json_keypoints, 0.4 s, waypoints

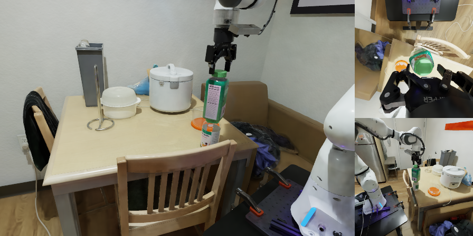R 458 -31 347, -3 0 -100, 1 100 0, 88. Camera -60 645 531, 67 -61 -42, -65 -76 5
{"arm": {"points": [461.2, -30.8, 466.6, 457.8, -84.5, 346.6, 458.4, 23.1, 346.7]}}

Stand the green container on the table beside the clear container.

{"arm": {"points": [460.1, -32.8, 461.6, 459.6, -65.9, 341.4, 459.7, 1.3, 341.7]}}
